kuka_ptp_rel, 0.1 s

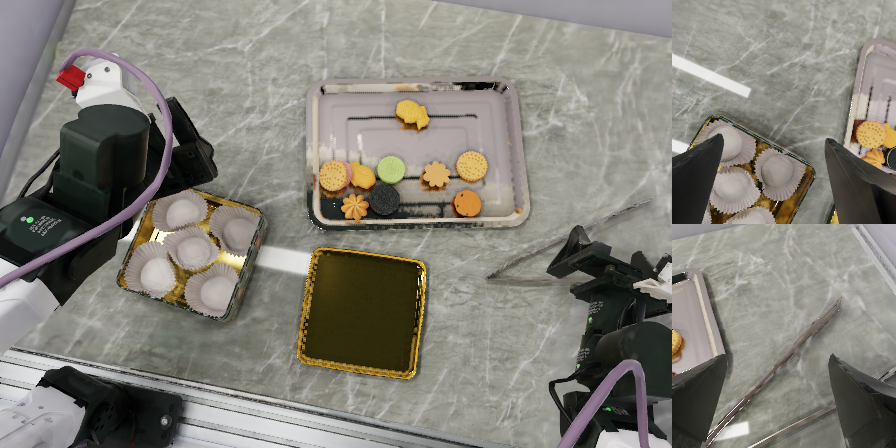R joints 2 76 11 55 14 8, 340 -322 118, 97 -18 -18, -20 -98 -9, 83. L joints -14 71 51 -23 -19 -35, 339 256 169, 74 14 -66, 38 -89 24, 83. Camera 146 4 767, 23 5 -97, 20 -98 -1

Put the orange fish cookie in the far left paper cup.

L: PTP_REL {A1 -1.54, A2 2.52, A3 1.24, A4 1.09, A5 -0.14, A6 0.63}
